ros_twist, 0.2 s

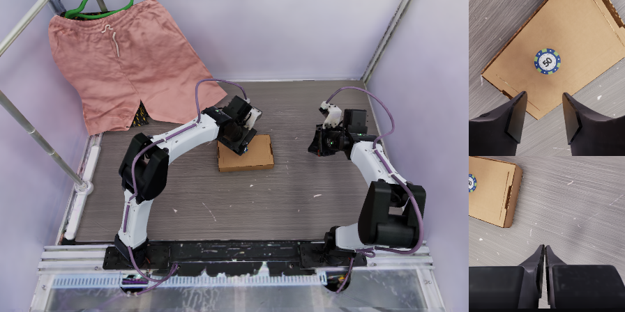R 333 -268 112, 58 42 -70, 32 -91 -28, 0. L 358 -11 83, 34 -28 -90, -64 -77 0, 48. Camera -170 -9 944, 50 0 -87, -1 -100 -1

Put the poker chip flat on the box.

right_twist: {linear: {x: 0.000, y: 0.000, z: 0.000}, angular: {x: 0.00, y: 0.00, z: 0.00}}
right_gripper: {position: 0.000}
left_twist: {linear: {x: -0.051, y: 0.135, z: 0.013}, angular: {x: -0.06, y: -0.14, z: 0.31}}
left_gripper: {position: 0.048}
